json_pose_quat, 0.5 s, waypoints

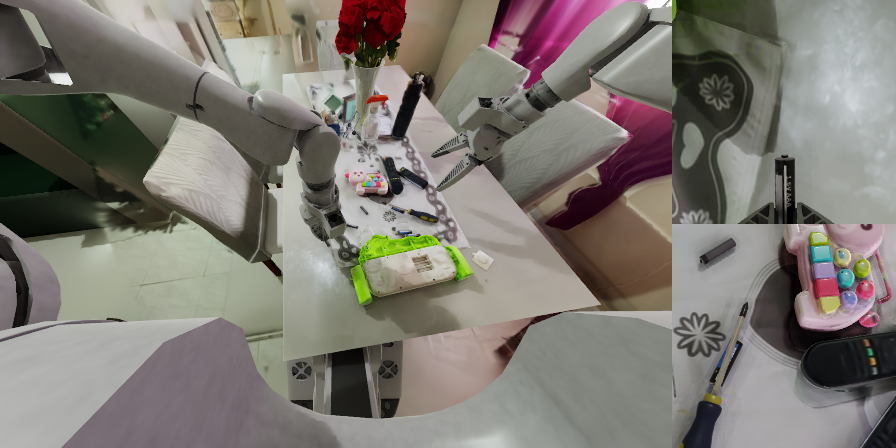R 487 -291 172, 17 35 -92, 98 -13 14, 119. L 327 64 60, -1 1 -100, -44 90 2, 7. Base. Head 0 58. Camera 47 24 588, 52 0 -85, -1 -100 -1
{"right": {"position": [0.487, -0.291, 0.172], "rotation": [0.074, -0.728, -0.656, -0.185], "gripper": 0.119}, "left": {"position": [0.327, 0.064, 0.060], "rotation": [0.004, 0.228, -0.974, -0.007], "gripper": 0.007}, "base": [0.000, 0.000, 0.000], "head": [0.000, 1.007]}

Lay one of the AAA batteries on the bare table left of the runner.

{"right": {"rotation": [0.074, -0.729, -0.655, -0.185]}, "left": {"position": [0.274, 0.106, 0.047], "rotation": [0.001, 0.046, -0.999, -0.003], "gripper": 0.005}}
